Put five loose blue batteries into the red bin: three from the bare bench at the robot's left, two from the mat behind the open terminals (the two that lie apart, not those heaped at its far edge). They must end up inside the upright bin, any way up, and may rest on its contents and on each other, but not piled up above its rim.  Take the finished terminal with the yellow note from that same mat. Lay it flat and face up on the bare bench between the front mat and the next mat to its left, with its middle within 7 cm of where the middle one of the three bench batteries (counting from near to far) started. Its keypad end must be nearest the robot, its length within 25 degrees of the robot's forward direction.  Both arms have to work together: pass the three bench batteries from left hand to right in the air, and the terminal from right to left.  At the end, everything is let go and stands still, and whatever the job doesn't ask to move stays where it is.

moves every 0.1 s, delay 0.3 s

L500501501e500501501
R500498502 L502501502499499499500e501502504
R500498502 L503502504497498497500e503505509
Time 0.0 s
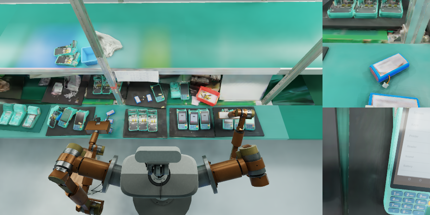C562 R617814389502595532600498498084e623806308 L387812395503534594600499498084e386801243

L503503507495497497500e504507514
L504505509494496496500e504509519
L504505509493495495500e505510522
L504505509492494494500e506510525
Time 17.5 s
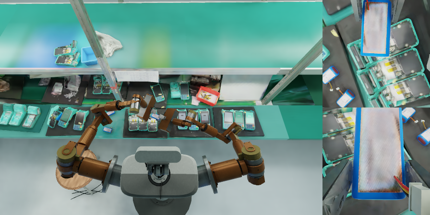C562 R494798383438564545543479588035e612794343 L485782383523596513460522411075e398758377

R507500514499505500490e501500499
R528499548497519500490e500499501
R559497585494535501490e500498502
R592497607491549502490e500496504
R620501603488558503490e499495505
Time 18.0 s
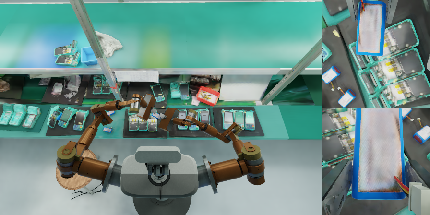C562 R497798388441564549550481585035e612794343 L485782383523596513460522411075e398758378

R637504584487561505490e499495505
R639507558488560506490e500495505
R626511531489555506490e501495505
R596511510491543505490e501496504
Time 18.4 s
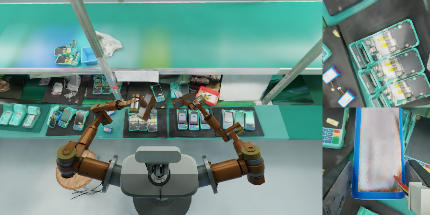C562 R540798429485572568596493528035e612792345 L485782383523596513460522411075e398758378

R556508500495525503490e501498502
R520503499498509501490e500499500
R503501500
hold
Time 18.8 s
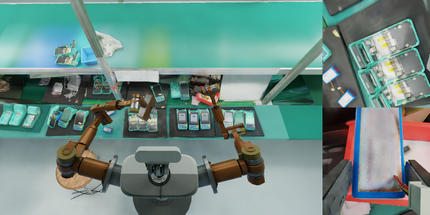C562 R588802440525582552590499457035e612790347 L485782383523596513460522411075e398758378

hold
hold
hold
R496511504e497503497
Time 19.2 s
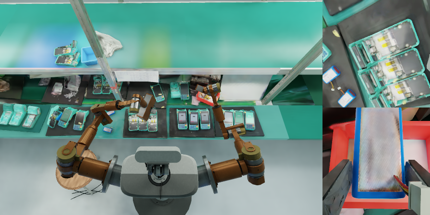C562 R591803440527582550588499453035e612791347 L485782383523596513460522411075e398758378

R487532511e490507493
R485536510e488507492
R492518503e494504496
R498504501
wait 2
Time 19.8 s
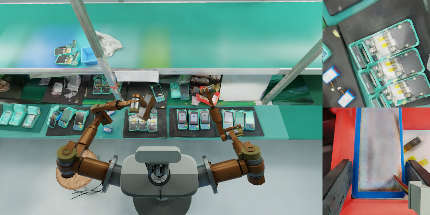C562 R586814443527583550589499454035e609792345 L485782383523596513460522411075e398758378

hold
L501500502500499499500e500501499
L502500507500495498500e501503498
L504502514500489497500e502506496
L505503520500483496500e504510494
L505505525500478495500e505513492
L504506530500474493500e505515491
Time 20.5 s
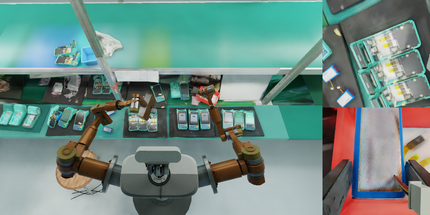C562 R586814443527583550589499454035e608793345 L486782385524596514466522409075e399759377

L501508534499470492500e505517489
L498511537499467492500e507519487
L494514538500465492500e508520485
L490517539500463491500e508521484
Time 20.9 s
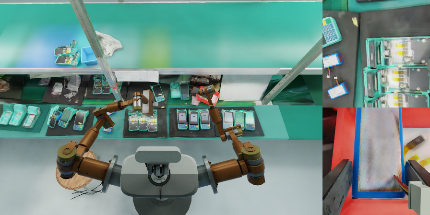C562 R586814443527583550589499454035e608793345 L488784397526594524503524403075e401765373

L485520538500462491500e509521482
L480522536500461492500e510521481
L476524532500462492500e510520481
L473526529501463493500e509520480
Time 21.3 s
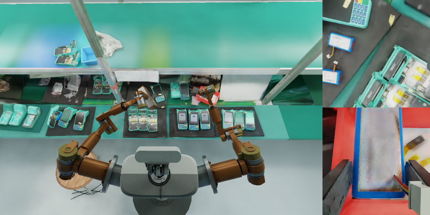C562 R586814443527583550589499454035e608793345 L485790414522590537557519420075e404773367

L471528524502464494500e509519480
L469528519503466495500e508518479
L468527515504468496500e507516480
L470526511504470496500e507515481
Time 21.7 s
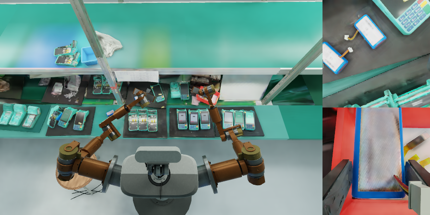C562 R586814443527583550589499454035e608793345 L474800428507588547593511466075e407782359

L472524506504474497500e507513482
L474522503504478498500e506512483
L478519501504481499500e505510486
L482514500504485500500e504507489
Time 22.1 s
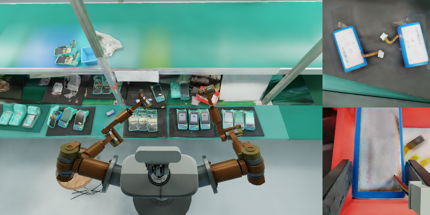C562 R586814443527583550589499454035e608793345 L460811435489585551599504514075e411788351

L487510500503490500500e503505492
L493506500501495499500e501503496
L498502500e501501499
hold
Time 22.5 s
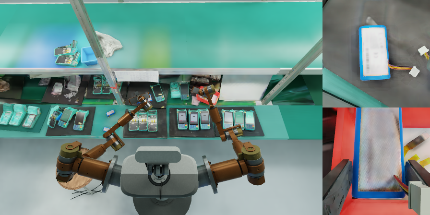C562 R586814443527583550589499454035e608793345 L451819436476582552591501541075e412792345

hold
hold
hold
R500505500 L501505499500499501479
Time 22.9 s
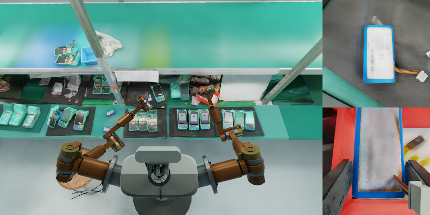C562 R586814443527583550589499454035e608793344 L450819436476582552591500542075e413793344

R500509500 L501509499500498501479
R500509500 L501509499500499500493e490497506
R500509499500501500490 L501508499e485496509
R500509499 L500507500
R500508500 L500507500500499500500
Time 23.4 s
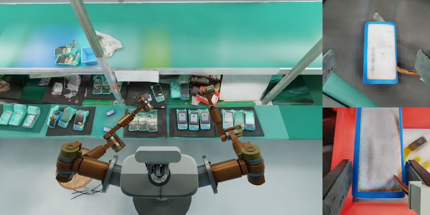C562 R586815444526582550589500454035e609793344 L451822436475582551590500544057e413793344

R500507500 L500507499
R500506500 L501506499e489495509
R500506499 L501505500e487493512
R500506499 L500504500
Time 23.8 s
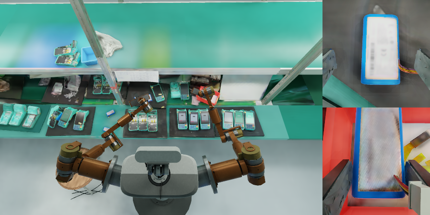C562 R587819444527582550588500453035e609794343 L450825436474582551589500545056e409792346

R500505500 L501504500
R500504500 L500504500500499500500
R500504500 L500503500e493495508
R500503500 L500502500e491493510
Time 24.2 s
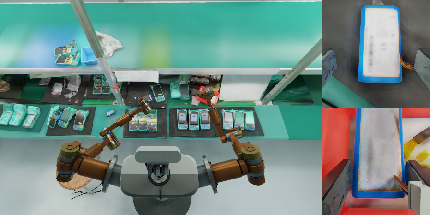C562 R587821444527582550588500453035e609794342 L451827435474582551589500545056e406791348

R500502500 L498501501
R500503499 L500502500
R500503500 L501503500
R500503500 L500502500e495495507
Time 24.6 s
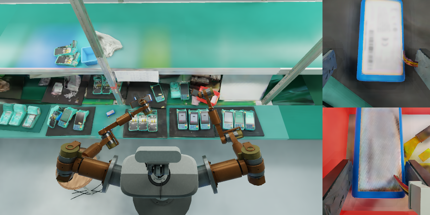C562 R587822444527582550588500453035e609795341 L451829435474582551589500546056e404790350

R500502500 L500502500e493494508
R500502500 L500502500
R500503500 L500502500
R500503500 L500502500
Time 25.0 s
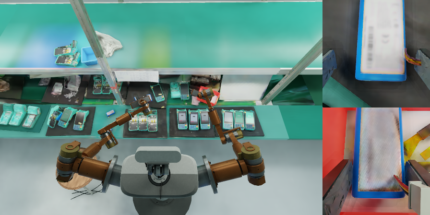C562 R587824444527582550588500453035e609795341 L451830435474582551589500546056e403789351

R500502499 L500502500
R500502499 L500503500e495495506
R500503500 L500502500e494494507
R500503500 L500502500
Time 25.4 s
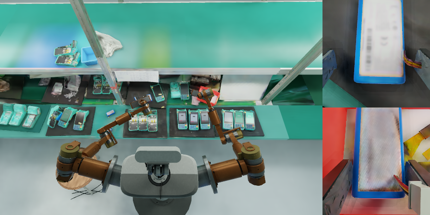C562 R587825444527582550588500453035e609795341 L451830435474582551589500546056e402789352

hold
hold
hold
hold
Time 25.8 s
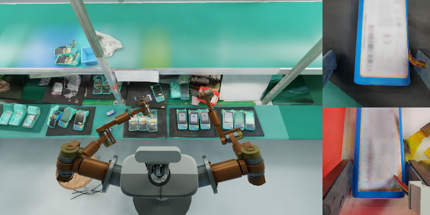C562 R587825444527582550588500453035e609796340 L451831435474582551589500546056e401788353

hold
R500500500500500500514 L500500500500500500472
R499500500500500500511 L500500500500500500472
L500500500500500500490
L500500500500500500491
L500500500500500500491
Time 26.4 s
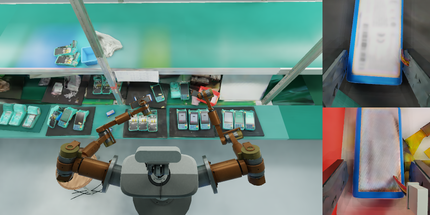C562 R587825444527582550588500453045e609796340 L451831435474582551589500546037e401788353

L500500500500500500491
R500494500 L500497500
R500488500 L500493500
R500489500 L500494500
R500489501 L500493501
R500487500 L500492500
